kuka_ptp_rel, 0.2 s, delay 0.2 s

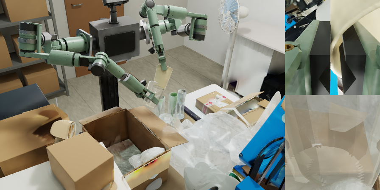R joints 20 52 -11 -84 119 41 -49, 565 -70 414, 28 63 -73, 90 9 42, 56. L joints -27 86 -22 -87 -69 103 24, 523 13 557, 69 -13 -72, -60 46 -65, 6. Camera 1492 -620 1188, -73 39 -56, 47 88 0

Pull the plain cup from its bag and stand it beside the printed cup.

R: PTP_REL {A1 -0.44, A2 -0.13, A3 0.36, A4 0.35, A5 0.70, A6 0.37, A7 -0.94}
R: GRIP(15.2)
L: PTP_REL {A1 -4.00, A2 0.35, A3 -2.57, A4 0.06, A5 -3.87, A6 3.39, A7 -1.40}
L: GRIP(0.5)
